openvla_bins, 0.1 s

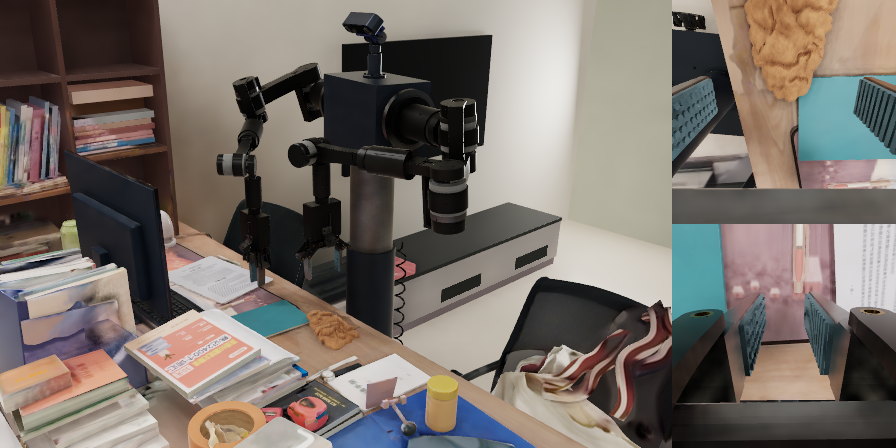R -232 161 1871, 0 94 35, -66 -26 71, 26. L -34 136 1707, 1 94 35, -83 20 -52, 84. Base. Head 0 49. Camera 863, 0 -94 -34

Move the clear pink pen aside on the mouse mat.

119 129 125 128 129 129 85 128 128 128 128 128 128 255 128 128 128 128 128
